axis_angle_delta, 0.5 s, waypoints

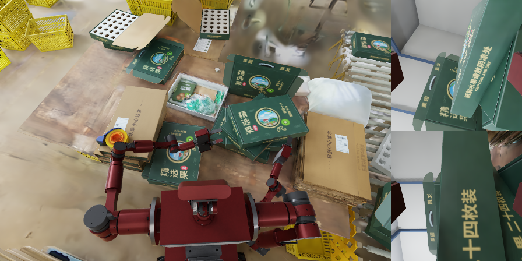R 438 -555 242, 85 -53 0, 0 1 -100, 92. L 485 -141 287, 25 -96 8, -22 -13 -97, 87. Camera -113 31 1389, 50 -2 -86, -5 -100 0

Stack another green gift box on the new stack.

right position: 0.0 0.0 -0.9; rotation: 0.36 -0.69 0.63 0.3; gripper: 9.2
left position: 6.4 -7.5 -0.6; rotation: 0.78 0.29 -0.56 5.2; gripper: 8.6
